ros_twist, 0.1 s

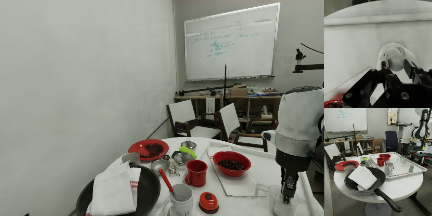R 372 -45 85, 0 -1 -100, 6 100 0, 31. Camera 456 480 497, 56 -79 -24, -83 -56 -7

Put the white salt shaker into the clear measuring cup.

twist: {linear: {x: 0.000, y: 0.000, z: 0.000}, angular: {x: 0.00, y: 0.00, z: 0.00}}
gripper: {position: 0.000}
